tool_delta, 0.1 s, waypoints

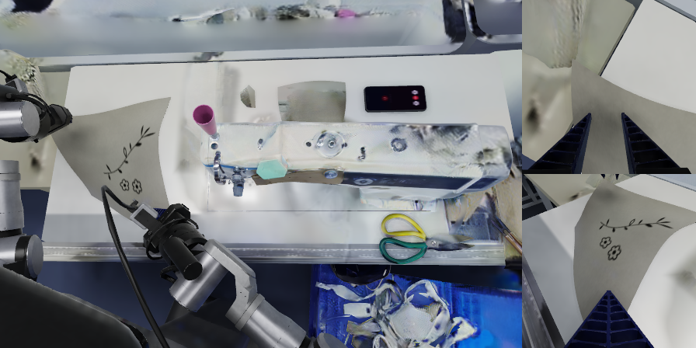R -318 820 130, -64 56 52, 63 0 78, 0. L -589 811 364, -21 89 40, 87 -1 49, 41. Camera 861, -6 96 26, 100 7 0

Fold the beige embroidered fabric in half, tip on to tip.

R503497509500500501500 L501494506502498497499
